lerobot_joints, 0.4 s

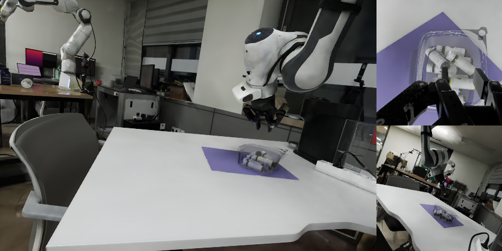R joints 30 21 -34 -129 -70 159 -63, 599 -86 166, 38 -52 -76, -80 -60 2, 38. Camera -6 392 275, 94 -29 -20, -27 -95 15
{"j1.pos": 29.8, "j2.pos": 21.5, "j3.pos": -33.6, "j4.pos": -129.2, "j5.pos": -70.4, "j6.pos": 158.6, "j7.pos": -62.8, "grip.pos": 43}

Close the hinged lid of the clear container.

{"j1.pos": 29.1, "j2.pos": 5.8, "j3.pos": -31.6, "j4.pos": -138.6, "j5.pos": -58.0, "j6.pos": 153.5, "j7.pos": -78.1, "grip.pos": 100}
